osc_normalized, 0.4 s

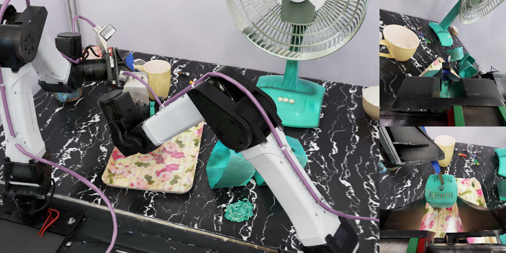R 313 191 72, 94 23 -25, 23 -97 0, 83. L 388 218 139, 60 -79 -11, -60 -53 60, 11. Camera -475 -183 714, 76 23 -61, 30 -95 0

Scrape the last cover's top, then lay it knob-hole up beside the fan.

[0.000, 0.000, 0.000, 0.000, 0.000, 0.000, 0.03, 0.012, -0.086, -0.026, 0.003, 0.031, -0.032, 1.00]
